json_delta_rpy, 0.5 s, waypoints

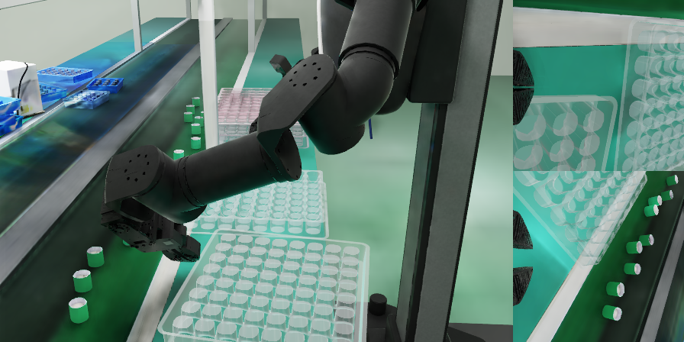R 258 -290 89, 61 52 -60, 65 -76 0, 17. L 338 275 36, -30 -60 -74, -95 15 27, 0. Camera 160 1155 582, 6 -92 -38, -100 -6 0

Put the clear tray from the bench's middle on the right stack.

{"right": {"position": {"x": 24.9, "y": 81.7, "z": 10.0}, "rotation": {"roll": -4.3, "pitch": 3.3, "yaw": 21.0}, "grip": 0.28}, "left": {"position": {"x": -2.2, "y": 0.8, "z": -2.8}, "rotation": {"roll": 0.1, "pitch": 0.2, "yaw": 0.3}}}
